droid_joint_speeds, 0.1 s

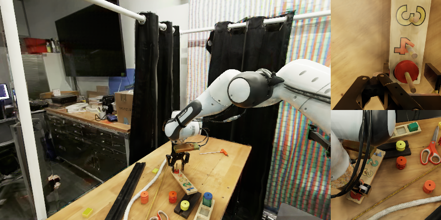R joints -16 55 5 -82 1 132 10, 684 -127 36, -7 10 -99, 40 91 7, 52. Camera 138 476 597, 70 -67 -24, -69 -72 -3

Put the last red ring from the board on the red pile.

[0.00, 0.00, 0.00, 0.00, 0.00, 0.00, 0.00, 0.35]
